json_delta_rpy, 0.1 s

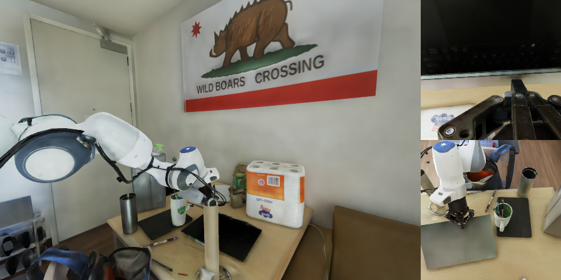R 829 -93 146, 42 2 -91, -3 100 0, 0. Camera 230 -623 568, 74 66 -11, 66 -75 -2

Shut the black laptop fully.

{"arm": {"position": {"x": -4.6, "y": -0.4, "z": -13.6}, "rotation": {"roll": -0.1, "pitch": 2.8, "yaw": 0.0}}}
